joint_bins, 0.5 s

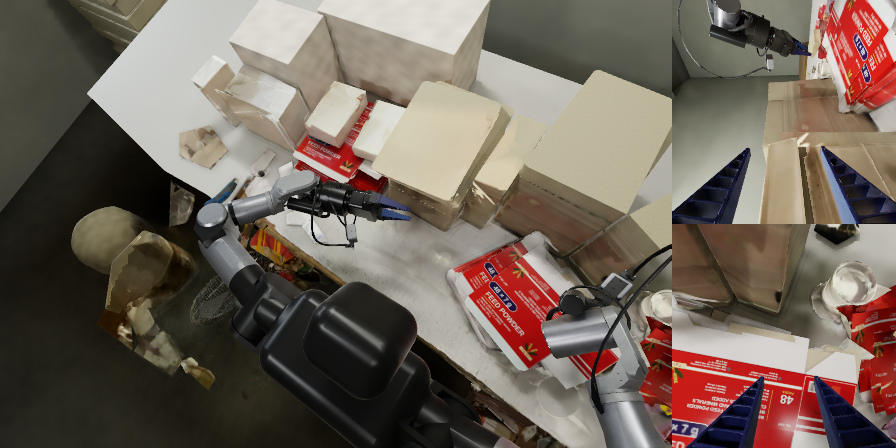R joints 38 -118 -47 -123 -82 65 -32, 393 -394 185, 45 -21 -87, -19 -97 14, 51. L joints -26 81 -31 -114 0 -39 109, 370 80 276, 21 -98 0, 0 0 -100, 71. Camera 117 -117 1176, 14 35 -92, 54 -81 -23

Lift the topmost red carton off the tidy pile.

82 190 170 226 57 159 34 124 128 128 128 128 128 128 128 173
